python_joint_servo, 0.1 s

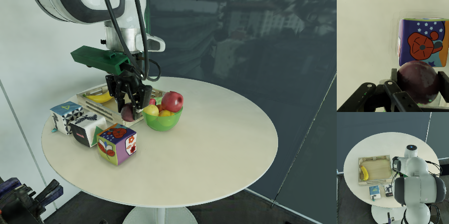R joints -10 -3 -1 -141 2 137 -10, 464 -82 136, -1 3 -100, 0 100 3, 56. Camera 156 -412 387, 73 48 -49, 56 -83 3
arm.servo_j([-0.176, -0.050, -0.010, -2.456, 0.035, 2.391, -0.181])
arm.gripper.move(0.056)

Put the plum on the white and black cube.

arm.servo_j([-0.144, -0.101, 0.036, -2.506, 0.004, 2.398, -0.047])
arm.gripper.move(0.016)
